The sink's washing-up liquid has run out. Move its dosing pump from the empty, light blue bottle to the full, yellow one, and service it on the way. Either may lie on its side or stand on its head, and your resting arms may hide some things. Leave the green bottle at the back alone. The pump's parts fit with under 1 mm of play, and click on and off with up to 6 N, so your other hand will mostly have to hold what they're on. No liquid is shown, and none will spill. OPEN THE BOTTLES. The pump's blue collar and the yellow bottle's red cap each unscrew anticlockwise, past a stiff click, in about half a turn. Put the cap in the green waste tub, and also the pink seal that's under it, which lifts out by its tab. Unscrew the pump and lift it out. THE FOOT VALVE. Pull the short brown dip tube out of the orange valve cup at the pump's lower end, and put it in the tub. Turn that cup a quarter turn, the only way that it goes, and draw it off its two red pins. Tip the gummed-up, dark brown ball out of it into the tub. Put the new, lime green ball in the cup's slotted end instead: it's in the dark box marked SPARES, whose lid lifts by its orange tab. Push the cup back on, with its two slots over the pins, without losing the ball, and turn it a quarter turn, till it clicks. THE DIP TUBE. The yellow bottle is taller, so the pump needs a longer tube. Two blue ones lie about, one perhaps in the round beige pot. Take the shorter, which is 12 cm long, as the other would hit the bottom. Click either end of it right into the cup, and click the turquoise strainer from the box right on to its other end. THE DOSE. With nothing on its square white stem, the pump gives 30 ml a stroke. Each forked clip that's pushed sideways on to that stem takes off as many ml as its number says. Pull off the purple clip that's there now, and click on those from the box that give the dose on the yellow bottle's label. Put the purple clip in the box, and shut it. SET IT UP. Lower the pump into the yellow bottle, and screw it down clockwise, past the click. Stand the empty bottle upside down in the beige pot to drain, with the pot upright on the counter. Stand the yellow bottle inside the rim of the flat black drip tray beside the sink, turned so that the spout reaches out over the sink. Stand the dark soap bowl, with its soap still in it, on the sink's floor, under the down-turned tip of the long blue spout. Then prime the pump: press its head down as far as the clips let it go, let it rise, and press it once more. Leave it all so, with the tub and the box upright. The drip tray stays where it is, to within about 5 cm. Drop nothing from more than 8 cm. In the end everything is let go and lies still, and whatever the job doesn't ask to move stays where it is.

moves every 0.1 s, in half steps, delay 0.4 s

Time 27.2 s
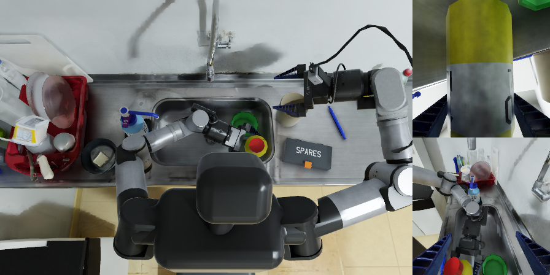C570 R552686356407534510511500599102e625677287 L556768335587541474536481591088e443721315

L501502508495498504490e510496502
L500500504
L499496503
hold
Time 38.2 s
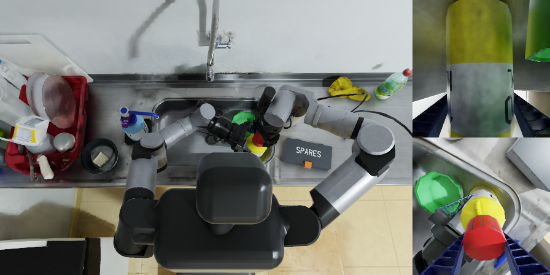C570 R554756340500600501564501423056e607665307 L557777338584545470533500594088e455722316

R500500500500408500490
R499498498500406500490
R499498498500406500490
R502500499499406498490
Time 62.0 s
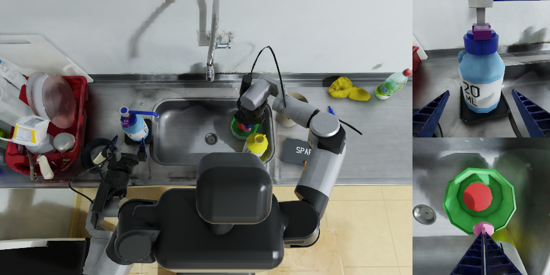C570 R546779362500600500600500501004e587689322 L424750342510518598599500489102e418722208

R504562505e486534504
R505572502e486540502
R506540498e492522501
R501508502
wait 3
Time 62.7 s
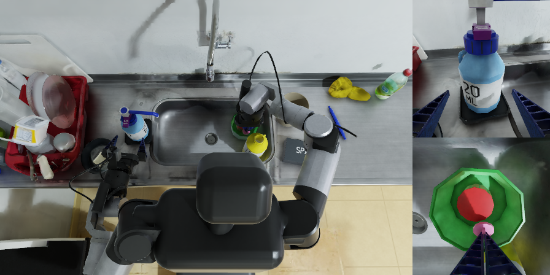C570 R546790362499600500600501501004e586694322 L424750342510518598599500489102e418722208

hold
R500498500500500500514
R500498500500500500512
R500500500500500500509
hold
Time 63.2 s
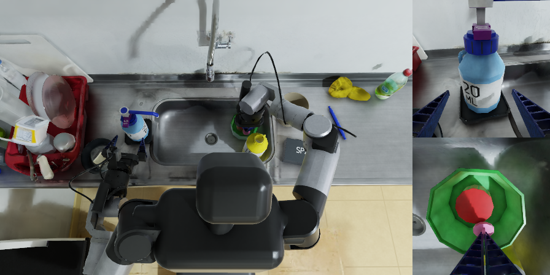C570 R546790362500600500600500501004e585694322 L424750342510518598599500489102e418722208

hold
hold
hold
hold
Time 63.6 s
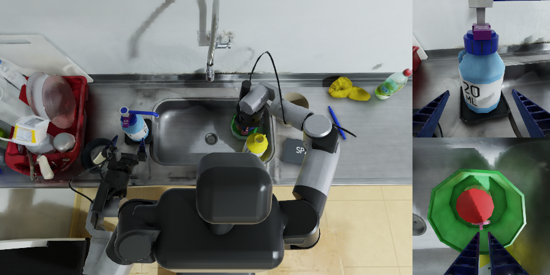C570 R546790363499600500600501501015e586692322 L424750342510518598599500489102e418722208

hold
hold
R499454503e506474500
R499370503e520430496
R497344508e523418493
R494414507e511456495
R498482501
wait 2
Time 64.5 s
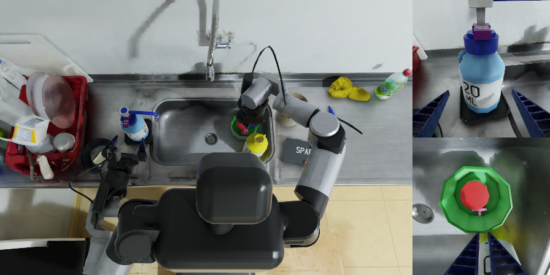C570 R546770362500600500600500501015e588686322 L424750342510518598599500489102e418722208

hold
L503502512
L505504522500498500500
L505502526
L504502524
L503502523502498499500
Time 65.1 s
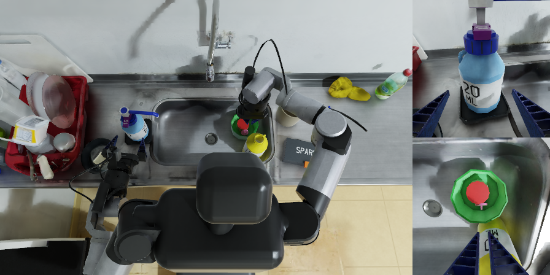C570 R546768362499600500600501501015e589682321 L424751343511518598599500489102e419724209

L501502519
L504504514
L502504514e514520514
L502504514e515520515
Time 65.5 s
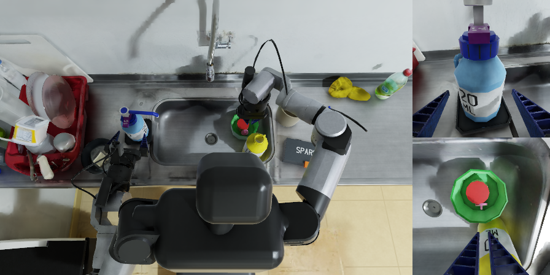C570 R546768362499600500600501501015e589682321 L425751348509518598600500491102e423732212

L499502513
L498504512
L500504511
L499504509
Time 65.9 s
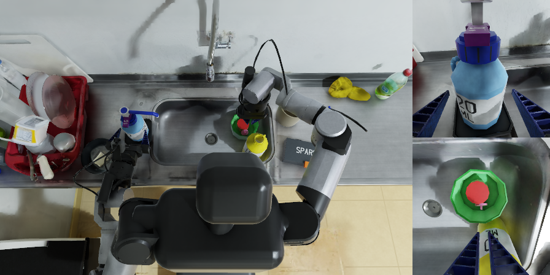C570 R546768362499600500600501501015e589682321 L426751351509517598600500491102e426736215

L499504509
L499504509
L501502508
L500502506
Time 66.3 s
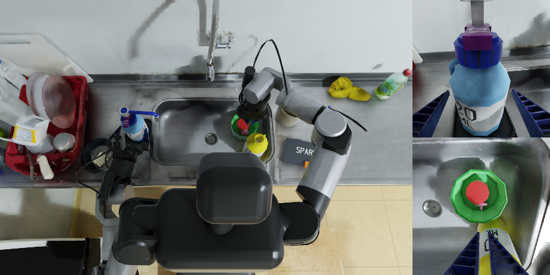C570 R546768362499600500600501501015e589682321 L426752353509517598600500491102e426738218

L500502504
L498504505
L499504507
L500504506
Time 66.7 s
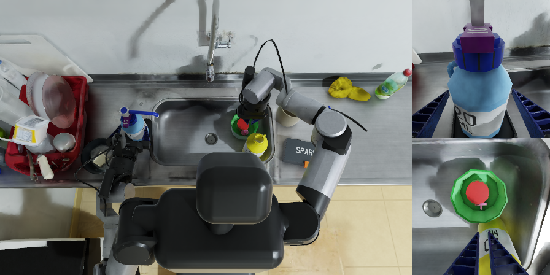C570 R546768363499600500600501501015e589682321 L426752354509517598600500491102e427740220

L500502506
L500504506
L500504506
L500504506
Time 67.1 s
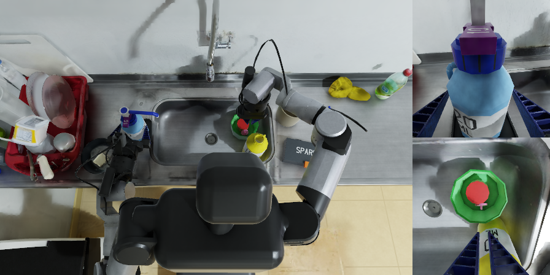C570 R546768363499600500600501501015e589682321 L426752356509517598600500491102e427740221

L502502504
hold
hold
hold
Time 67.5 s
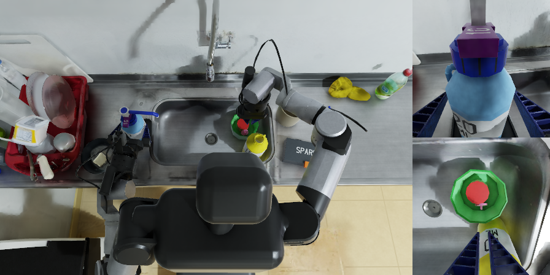C570 R546768363499600500600501501015e589682321 L426752357509517598600500491102e427741222

hold
R500500500500500500540 L500502500500498500460e509506501
R500500500500500500540 L500502500500498500460e509506501
R500500500500500500540 L501500502500500500460
R500500500500500500538 L501500502500500500460
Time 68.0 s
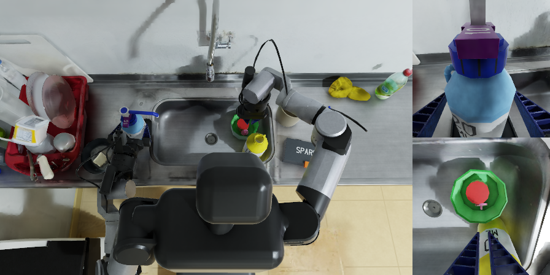C570 R546768363499600500600501501015e589682321 L426753357509517598600500491102e427742222

R500500500500500500525 L500500500500500500460
R500500500500500500510
hold
hold
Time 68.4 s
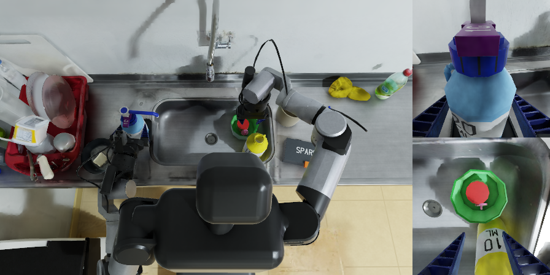C570 R546768363499600500600501501075e589682321 L426753357508518598600500492089e428742223

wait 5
L501474502e502504506
L501432502e504510516
L499414503e501512519
L499446503e500506511
L501484502
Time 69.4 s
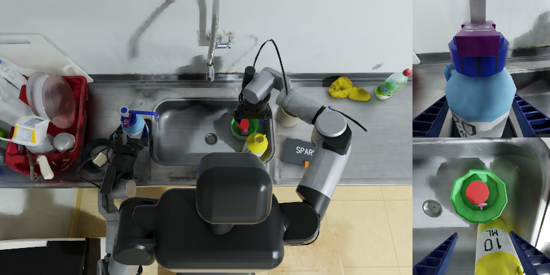C570 R546768363499600500600501501085e589682321 L426753357508519598600500492089e428743223

L501496502
L501494502
L501494502
L501494502
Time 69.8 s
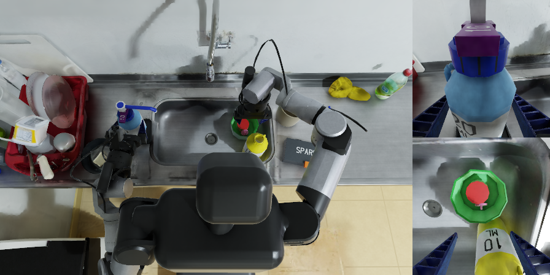C570 R546768363499600500600501501085e589682321 L426742357508518598600500492089e429744225

L501496502
hold
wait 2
R502502504502502499500e502500499
R507506517509506501500e511498495
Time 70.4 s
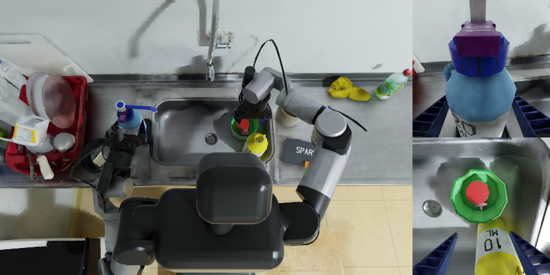C570 R546768363499600500600501501085e589682321 L426742357508518598600500492089e429744225

R513510531519510503500e524498490
R521514541526514504500e534498483
R521514545530516509500e541498479
R518510549533516512500e547496474
R512504545536514518500e550496470
R502494536534512525500e554494464
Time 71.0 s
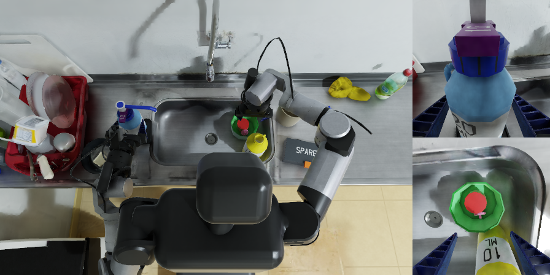C570 R549769370498599513600503493085e594682319 L426742357508518598600500492089e429744225

R491486521531510528500e555494460
R478480505528506531500e551492457
R465474484524500536500e550490453
R460470467518496538500e546488450
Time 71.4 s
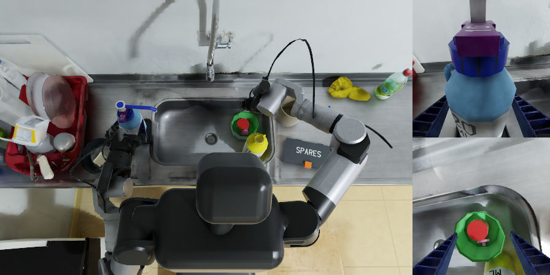C570 R551769381488591540597520484085e604680313 L426742357508518598600500492089e429744225

R454466452512492538500e541488453
R451466440507490536500e535488455
R454468437502490532500e529490460
R459474439500490526500e521492467
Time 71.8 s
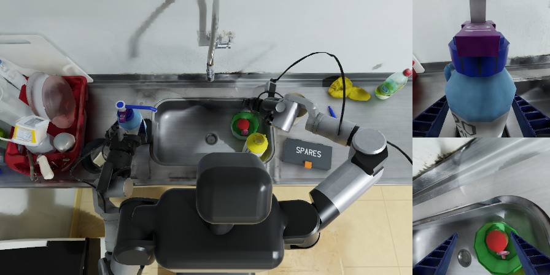C570 R545762381467575557587547488085e614678304 L426742357508518598600500492089e429744225

R469478452500492520500e515494474
R482490466498496512500e509496485
R494498485e504498494
R497502493
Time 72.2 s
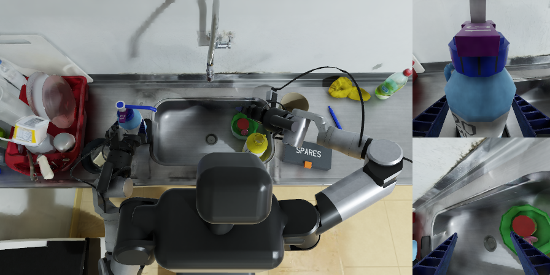C570 R536754369447562557574567495085e620676296 L426742357508518598600500492089e429744225

hold
hold
hold
R497496503501498502500e498498501
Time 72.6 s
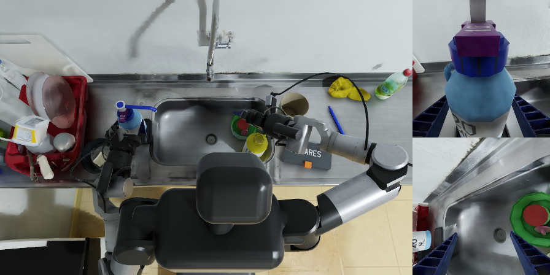C570 R534753366443560556571571496085e622676293 L426742357508518598600500492089e429744225

R492484516505500507500e499498503
R488466533510500513500e496500506
R478450542512498519500e495500509
R476438551512496523500e492500512
R469424550513492525500e491500515
R471420545513490527500e491502515
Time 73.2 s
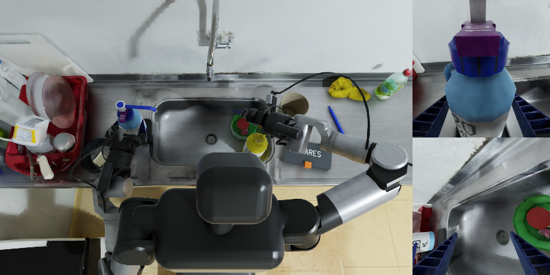C570 R532749369440555558567575499085e621676294 L426742357508518598600500492089e429744225

R468418533513484527500e489504515
R471422523508480525500e488502518
R475430508504474520500e486500519
R482440492500472515500e486498519
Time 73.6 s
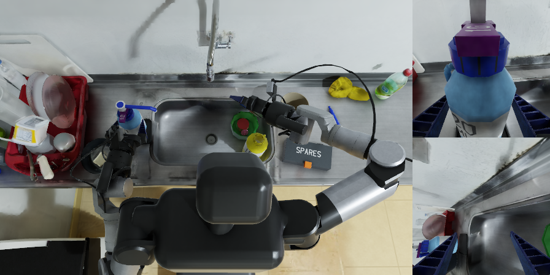C570 R526734378428537558551585509085e619675296 L426742357508518598600500492089e429744225

R488456481495470509500e485498517
R497474473490468502500e484498520
R508490468485470495500e484498518
R518504466482474488500e485496515
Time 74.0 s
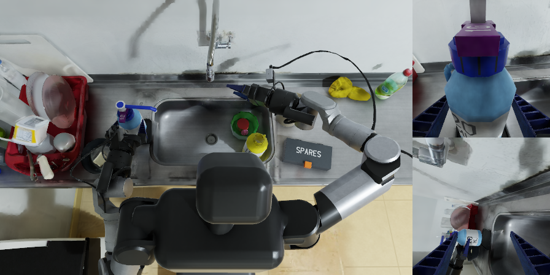C570 R521719378412523542533592519085e617676300 L426742357508518598600500492089e429744225

R527512467480478484500e486496514
R533516469480480483500e486496514
R536520472479484481500e486498514
R536518476482490482500e489498511
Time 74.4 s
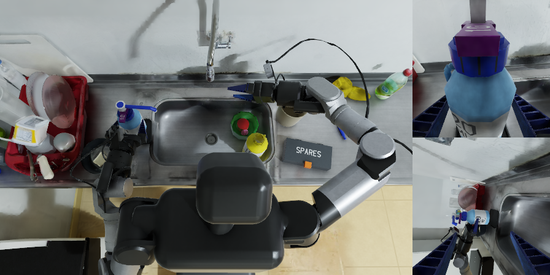C570 R522718371407530521533593515085e614675303 L426742357508518598600500492089e429744225

R532514482485492485500e490498508
R525512487486494488500e490498508
R513506495492498492500e493498505
R506504498e498500501
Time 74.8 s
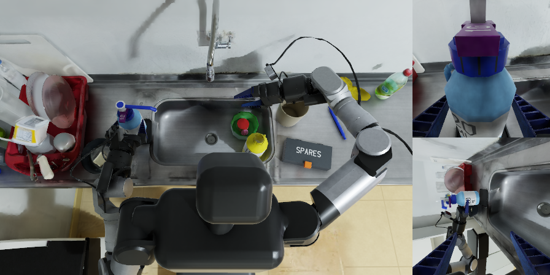C570 R530723364411545504545589505085e612675305 L426742357508518598600500492089e429744225

hold
hold
hold
hold
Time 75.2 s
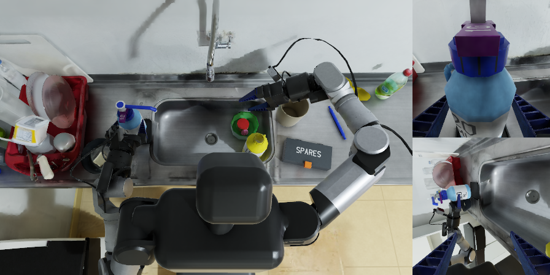C570 R534724363413550500550587500085e611675306 L426742357508518598600500492089e429744225

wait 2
L511498506500504500490e496502506
L545494520499514498490e482504525
L591492536497526499490e463506552
L630488545494538500490e448506578
L652486542492546506490e438498600
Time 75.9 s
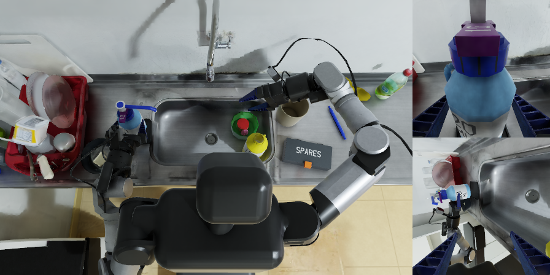C570 R534724363413550499550587500085e611675306 L427741358509517598600500491089e427744228

L657488532490548513490e433486615
L647498519490546522490e434470623
L623508509489542531490e439454628
L588518504488534538490e445438623
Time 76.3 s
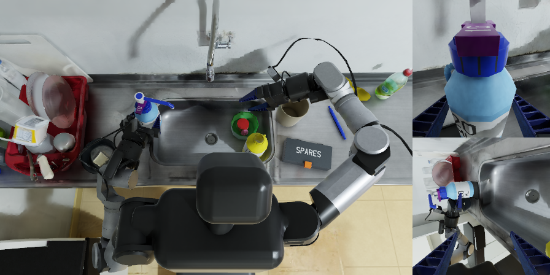C570 R534724363413550499550587500085e611675306 L451739366533522592594500466089e418743241

L550522505488524544490e452426613
L515520509491514545490e463420598
L487514516495506541490e472420577
L471508519498500536490e477428555
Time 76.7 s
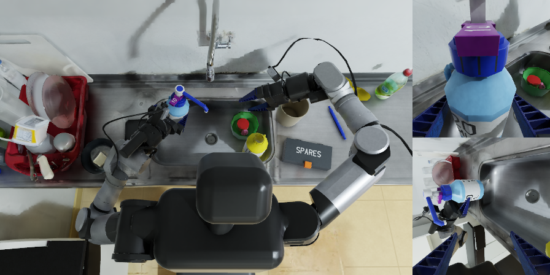C570 R534724363413550499550587500085e611675306 L478741368552542574577516438089e404733267

L466504517498498527490e486444538
L477500512501498517490e493468520
L487502505499498507490e499488509
L496502502
